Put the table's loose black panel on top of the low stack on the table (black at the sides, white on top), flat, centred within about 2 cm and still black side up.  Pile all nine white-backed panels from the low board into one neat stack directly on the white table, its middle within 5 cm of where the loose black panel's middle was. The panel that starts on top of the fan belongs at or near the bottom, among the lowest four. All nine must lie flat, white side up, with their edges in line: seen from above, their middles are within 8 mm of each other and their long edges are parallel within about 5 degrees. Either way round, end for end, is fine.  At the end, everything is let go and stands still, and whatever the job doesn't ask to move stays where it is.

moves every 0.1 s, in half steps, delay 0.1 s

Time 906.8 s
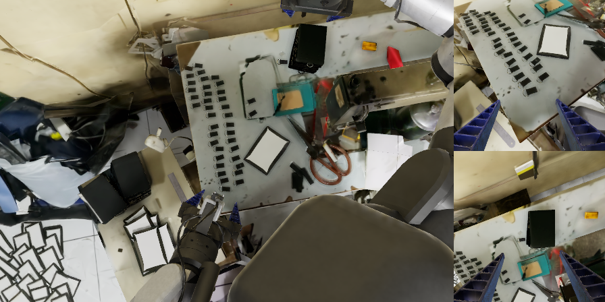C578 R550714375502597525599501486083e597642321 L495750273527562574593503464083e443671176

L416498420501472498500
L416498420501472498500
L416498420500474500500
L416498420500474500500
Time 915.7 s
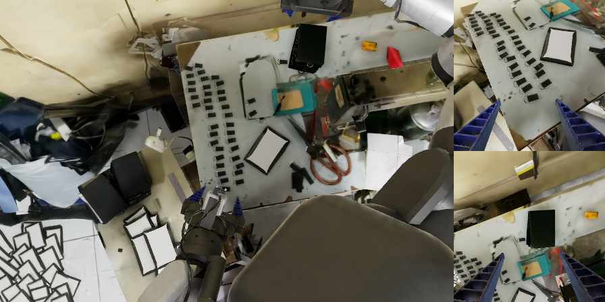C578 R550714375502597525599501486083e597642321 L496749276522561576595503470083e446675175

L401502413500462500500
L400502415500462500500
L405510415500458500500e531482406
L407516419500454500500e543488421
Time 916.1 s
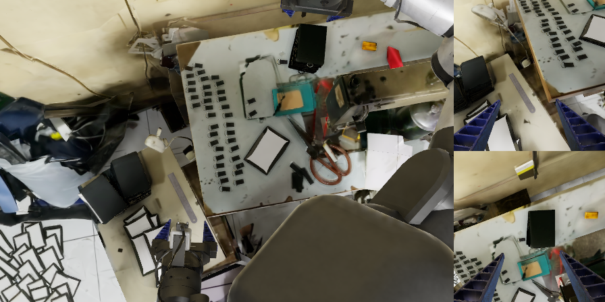C578 R550714375502597525599501486083e597642321 L475749259499561580600504498083e451673152

L423548427500460500500
L431576437499466502500
L456610453497470501500
L473626471499472502500
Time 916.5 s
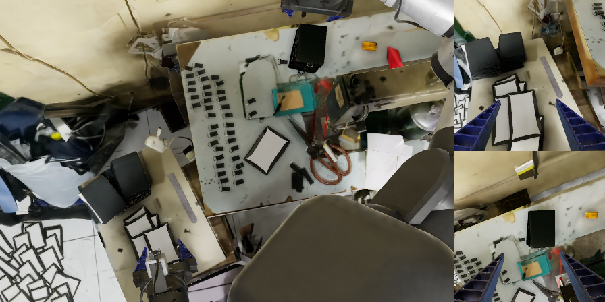C578 R550714375502597525599501486083e597642321 L460760246478559577597504525083e464676142

L490606479498480499500
L491578480496486500500
L494536491497494501500
L502514494
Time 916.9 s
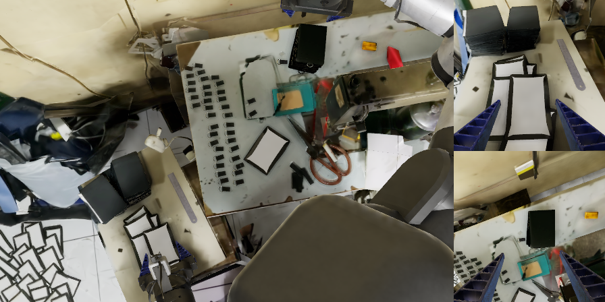C578 R550714375502597525599501486083e597642321 L457778244468559574593505537083e480686146

L498502496
hold
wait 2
L500512504
L498524511
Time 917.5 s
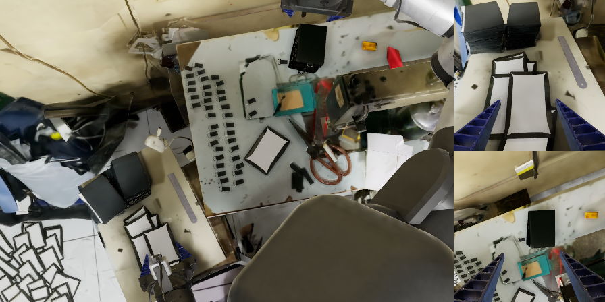C578 R550714375502597525599501486083e597642321 L457779244468560573593505537083e481687147

L496522514
L492518509
L495512508
L497508505
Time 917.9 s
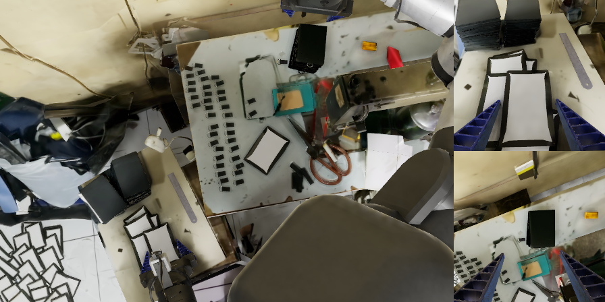C578 R550714375502597525599501486083e597642321 L457783245468560573593505537083e482689151

L498502503
hold
hold
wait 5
L502500501500500500479
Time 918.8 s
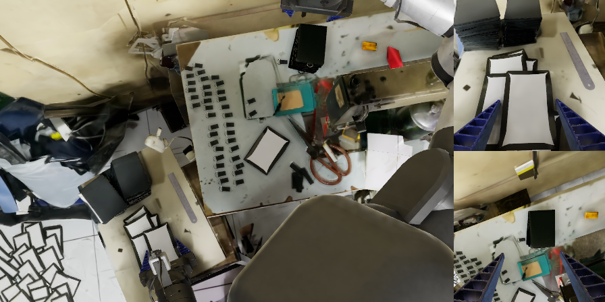C578 R550714375502597525599501486083e597642321 L456784246468560573593505537083e482689152

L502500501500500500479
L500500500500500500488
L500500500500500500490
L500500500500500500490
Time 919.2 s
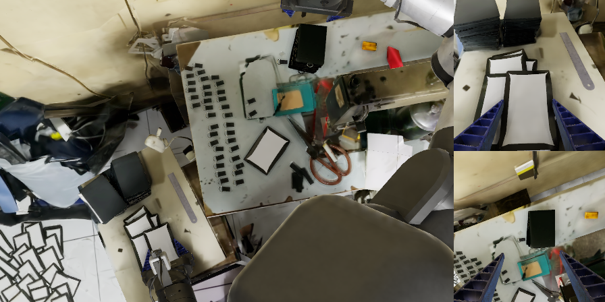C578 R550714375502597525599501486083e597642321 L456784246468560573593505537072e482689151

L500500500500500500490
L500492500
L500482500
L500468500
L501458498
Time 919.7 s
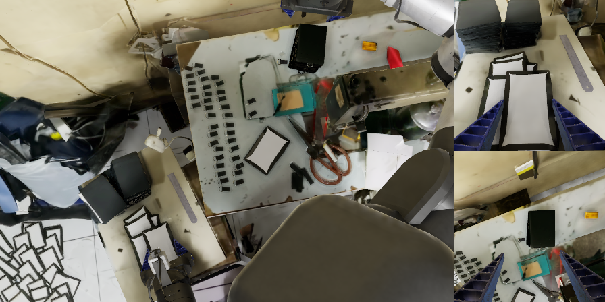C578 R550714375502597525599501486083e597642321 L456781246468560573593505537072e481689150

L503472499
L504490500
L504500498
hold
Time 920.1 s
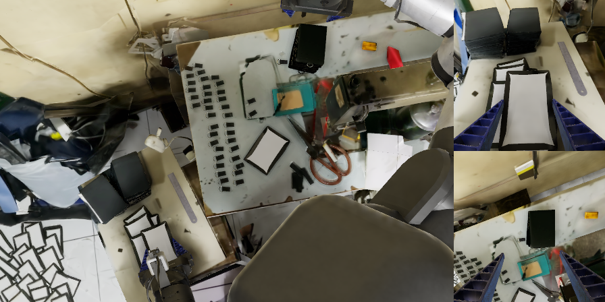C578 R550714375502597525599501486083e597642321 L456776246468560574593505537072e478686147

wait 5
L502472501500502500490
L503444502500504500490
L513406518500510500490
L523382527501514498490
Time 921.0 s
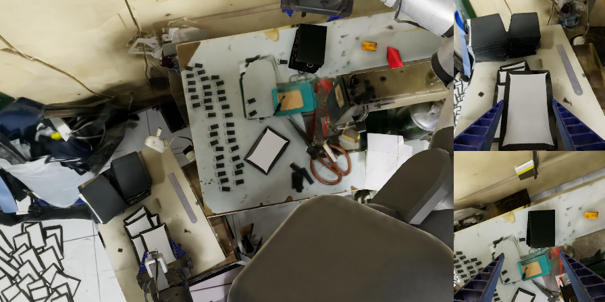C578 R550714375502597525599501486083e597642321 L457769245469561573594506535072e473683145

L547386549504518498490
L567406562503520499490
L582438572504534498490
L587464575502546497490
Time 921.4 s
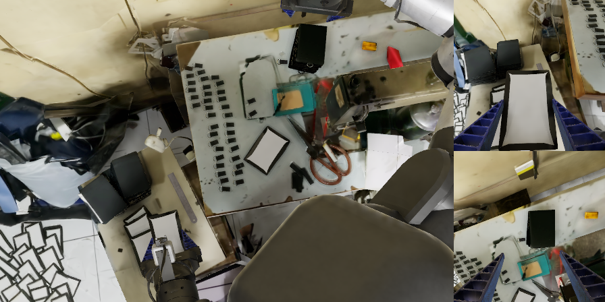C578 R550714375502597525599501486083e597642321 L467750254480561577598504521072e460677146

L589486580500544500490
L596492587501540498490
L600498585499538497490
L595500585500538500490
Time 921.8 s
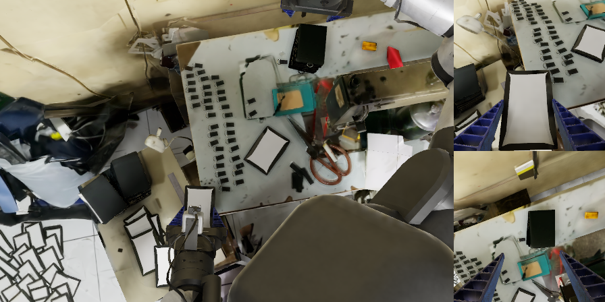C578 R550714375502597525599501486083e597642321 L485747268503562579600502494072e453678160

L596500587500538500490
L594500586500538500490
L593500585501540498490
L590504581500544500490
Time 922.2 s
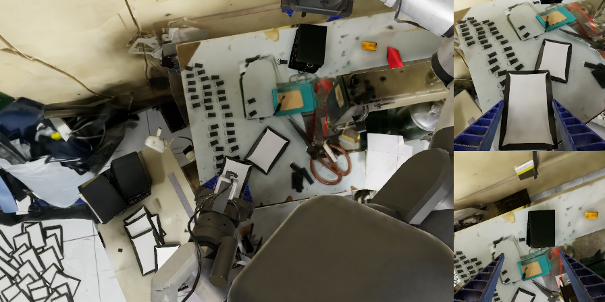C578 R550714375502597525599501486083e597642321 L508748287528562573593500464072e451678189

L576512577501538503490
L568518572502532501490
L550530556502518501490
L531536544502506504490
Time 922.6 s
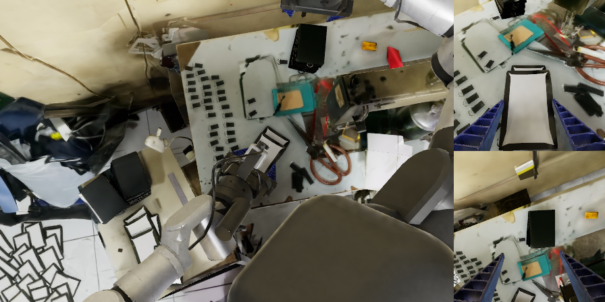C578 R550714375502597525599501486083e597642321 L526750302547562563581499441072e456671214

L518532523
L509522513
L500512504
hold
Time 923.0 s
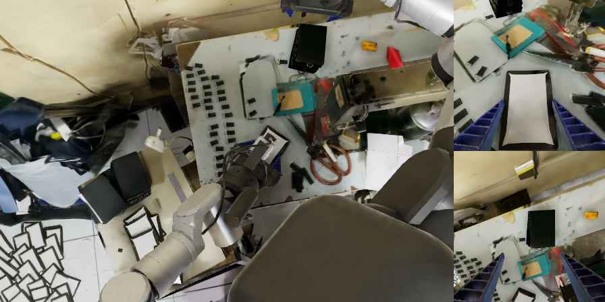C578 R550714375502597525599501486083e597642321 L529756306547562563580500440072e463672220

hold
hold
L502500501500500500514
L502500501500500500512
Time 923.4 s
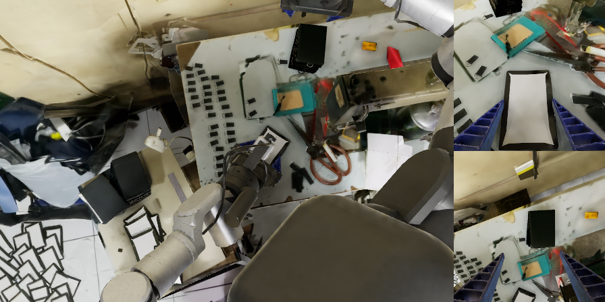C578 R550714375502597525599501486083e597642321 L529756306547562563580500440074e464673220

L500500500500500500508
hold
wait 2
L494488494
L489478488
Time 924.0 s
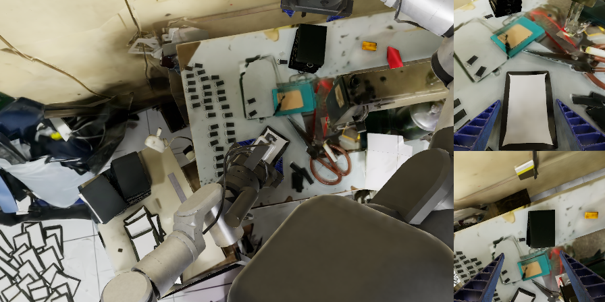C578 R550714375502597525599501486083e597642321 L529756306547562563580500440083e463672219

L473468468
L461464446
L444474424500486500500
L437480412503476499500
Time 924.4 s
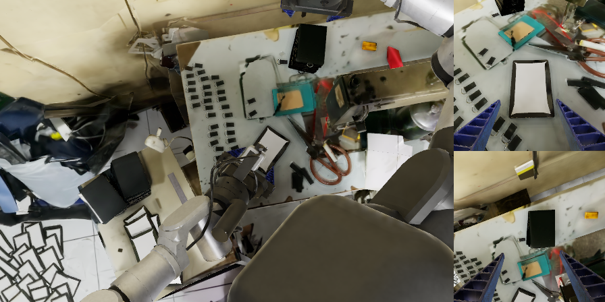C578 R550714375502597525599501486083e597642321 L521751298545562564581501442083e453671210

L435490404501476498500
L433494405499478497500
L433496405501480498500
L430500405500480500500
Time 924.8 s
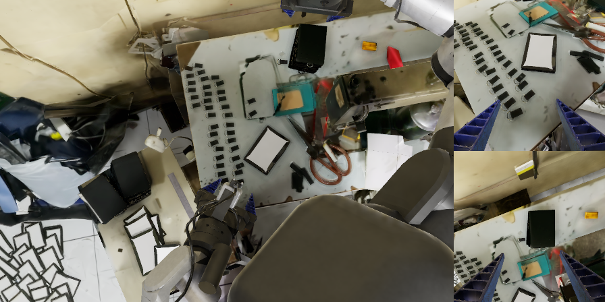C578 R550714375502597525599501486083e597642321 L506749278533562571590502456083e446675183

L430498405500480500500
L430496408501480498500
L430498405501480498500
L427500406502480501500
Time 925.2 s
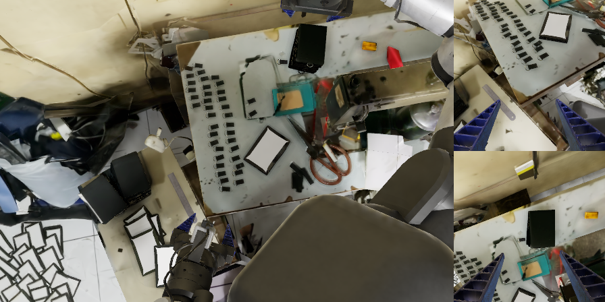C578 R550714375502597525599501486083e597642321 L491749259523562575595503469083e446671157

L427502406502480501500
L427500406500480500500e536454407
L424512407500476500500e560466410
L425524409501472503500
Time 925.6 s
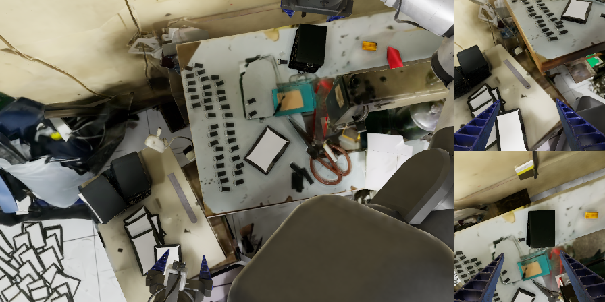C578 R550714375502597525599501486083e597642321 L475749240511561579599503483083e455664137

L436560419499474502500
L446586432499480502500
L462608455499482502500
L478620472499480502500
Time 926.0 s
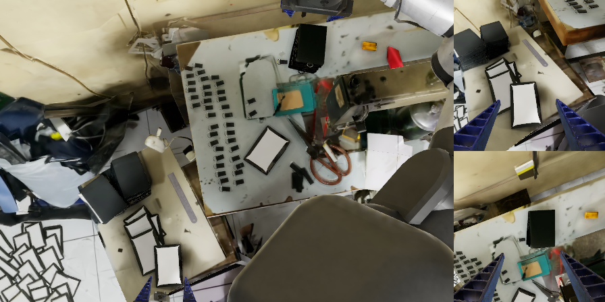C578 R550714375502597525599501486083e597642321 L464762226499560580600505498083e474668127

L490594486500484500500
L491568487498488499500
L492534495
L496510500
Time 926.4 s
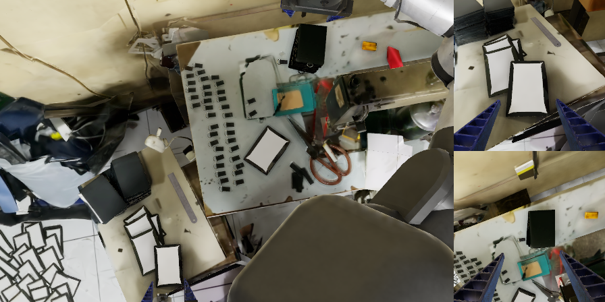C578 R550714375502597525599501486083e597642321 L463779223491560580600505507083e489680135

L494500501
L498498503
L498498503
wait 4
L499512502500502500500
L498522503501504498500
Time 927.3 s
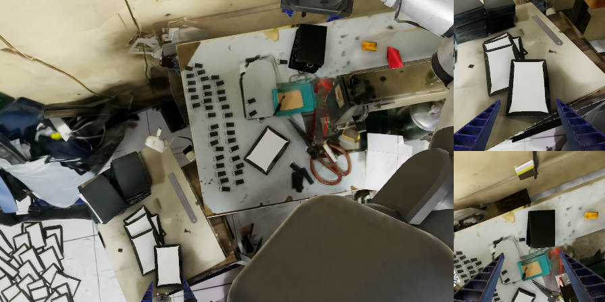C578 R550714375502597525599501486083e597642321 L462780223491560580600505508083e489681136

L497522501
L498518499
L500512500
L500508500
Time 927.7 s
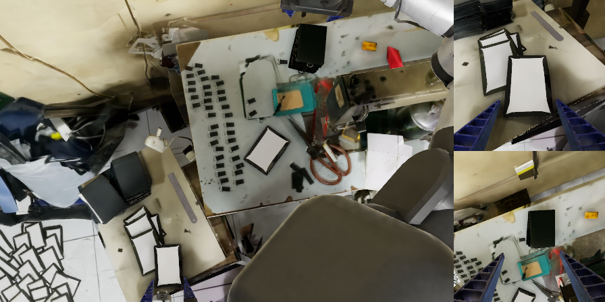C578 R550714375502597525599501486083e597642321 L462784224493560580600504506083e489684139

L498504499
hold
hold
hold
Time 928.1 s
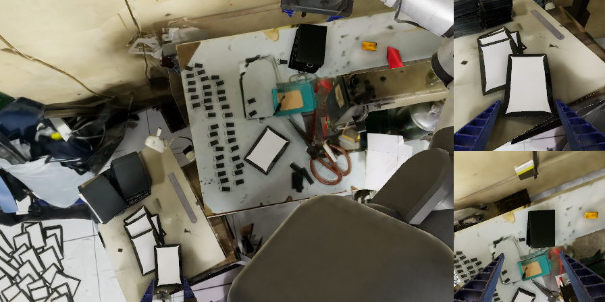C578 R550714375502597525599501486083e597642321 L462785224493560580600504506083e489684140

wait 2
L500502500500500500478
L500502500500500500478
L500500500500500500488
L500500500500500500490
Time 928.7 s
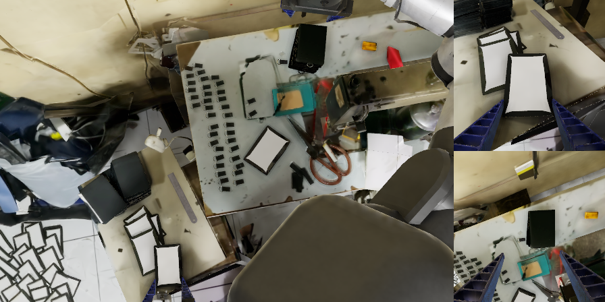C578 R550714375502597525599501486083e597642321 L462785224493560580600504506072e489684140

L500500500500500500490
L500500500500500500490
L500490500
L500482500
L503470499
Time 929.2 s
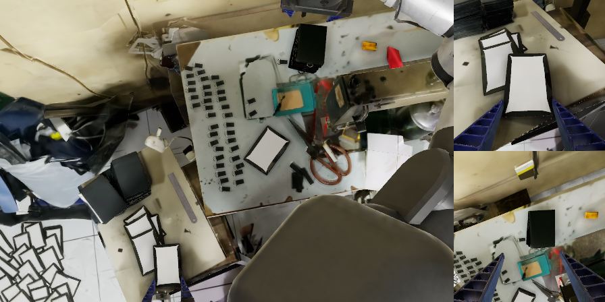C578 R550714375502597525599501486083e597642321 L461783224492559580600504506072e488684139

L504460500
L504472500
L504490500
L504500498
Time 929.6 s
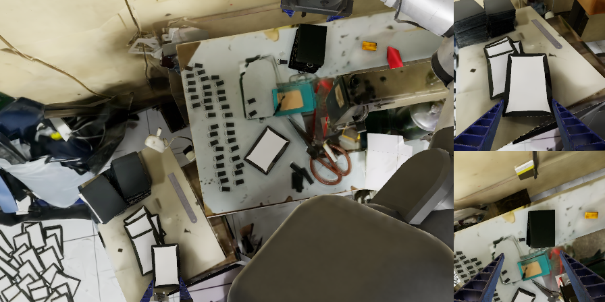C578 R550714375502597525599501486083e597642321 L461777224492559580600504506072e487680134

L502502497
L502502497
hold
L503474499
L503446502498504499490
L512406515500508500490
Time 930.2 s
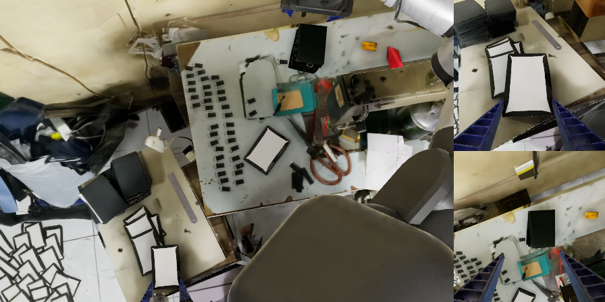C578 R550714375502597525599501486083e597642321 L461774223493560579600504506072e484677132

L520382525500510500490
L544386550503512499490
L559402571503514499490
L576434589502526497490
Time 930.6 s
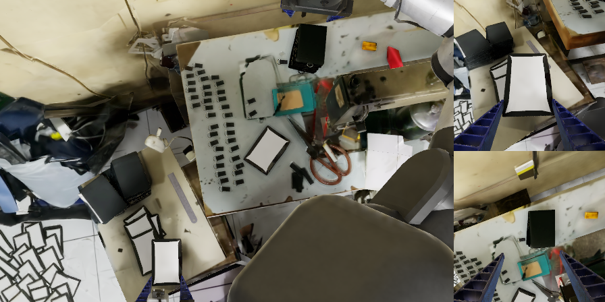C578 R550714375502597525599501486083e597642321 L466754229497561579600505500072e467664128

L582462598502536497490
L583482600501534498490
L584492603500528500490
L584496603500526500490
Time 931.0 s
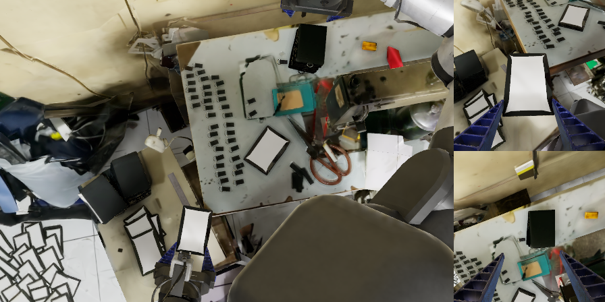C578 R550714375502597525599501486083e597642321 L483747249515561578598502480072e449666145

L580498601500526500490
L579500600500526500490
L579500600500526500490e485510647
L577502599500526500490e495496653
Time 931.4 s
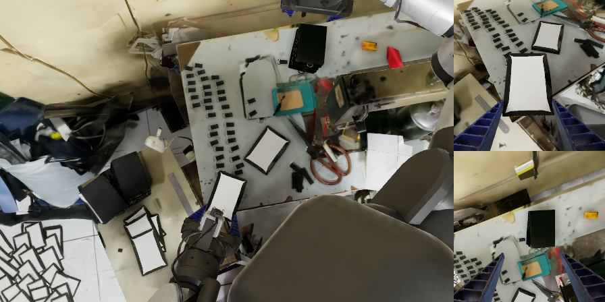C578 R550714375502597525599501486083e597642321 L501747269530561573593500462072e444672172

L574504600500528500490
L572512598500530500490
L570520599501528503490
L548530573501516503490
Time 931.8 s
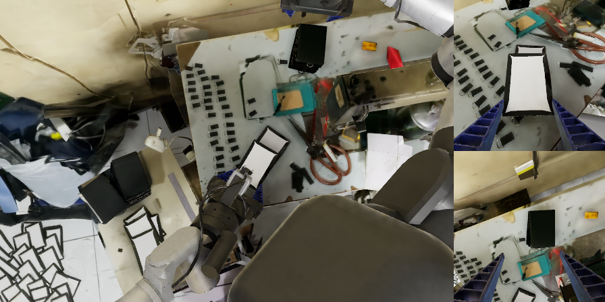C578 R550714375502597525599501486083e597642321 L518749289545561565583498444072e447670201

L529534552
L513534525
L509522513
L501512503
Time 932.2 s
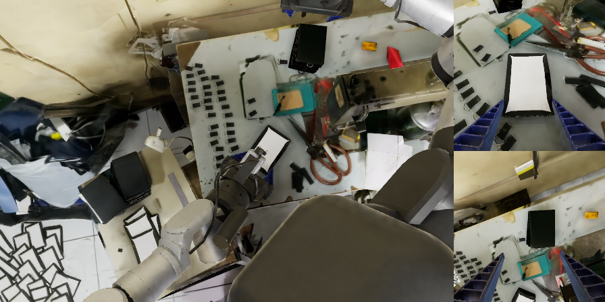C578 R550714375502597525599501486083e597642321 L524754298547561563581499441072e455671213

hold
hold
hold
L502500501502500501514
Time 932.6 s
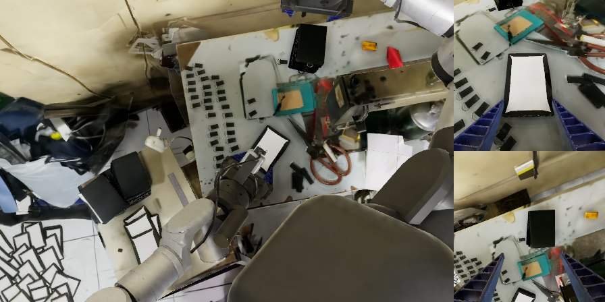C578 R550714375502597525599501486083e597642321 L524755299547561563581499441072e456672214

L502500501500500500512
L500500500500500500508
hold
hold
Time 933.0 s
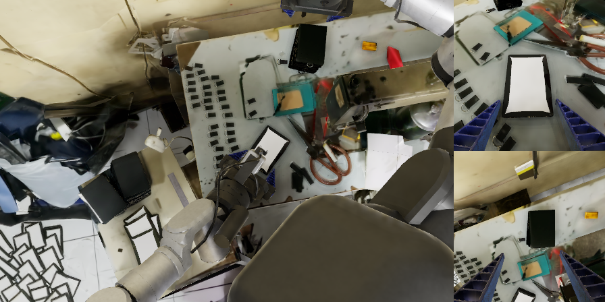C578 R550714375502597525599501486083e597642321 L524755299547561563580499441083e456672214

hold
L494488494
L489478488
L469468471
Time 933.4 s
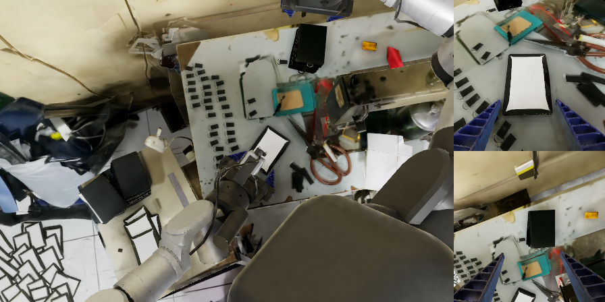C578 R550714375502597525599501486083e597642321 L523754298547561563580499441083e454671212

L452464453
L433476438499482502500
L429484433497464501500
L426494419497460498500
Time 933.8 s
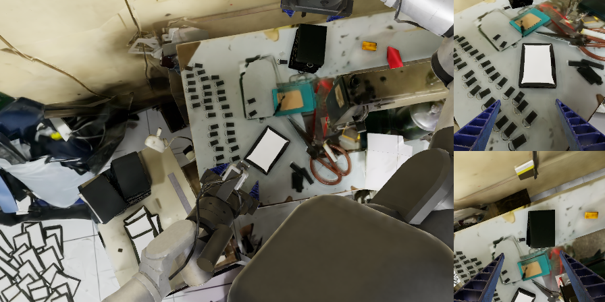C578 R550714375502597525599501486083e597642321 L511749288540562567586501448083e445669199

L418496417498466499500
L411502412498466499500
L410500414498466499500
L410502414497468501500e503478391
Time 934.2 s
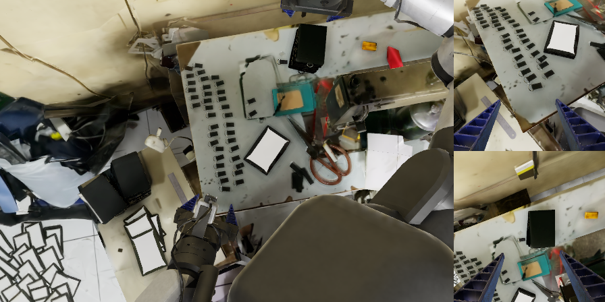C578 R550714375502597525599501486083e597642321 L492749271522563575596501472083e443671172

L407502415497468501500e507472400
L408502413497468501500
L410502414497468501500
L412510418497462501500
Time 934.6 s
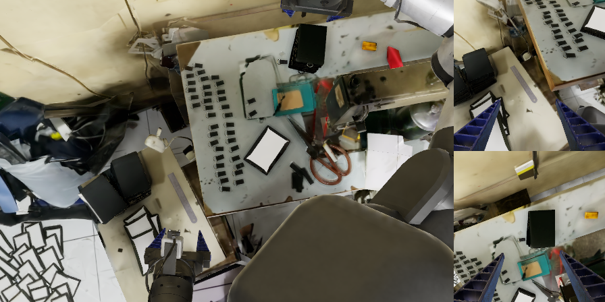C578 R550714375502597525599501486083e597642321 L472749253503564577600501495083e446666151

L413518421497456501500
L425550428497462501500
L432580435496470502500
L457610456497472501500
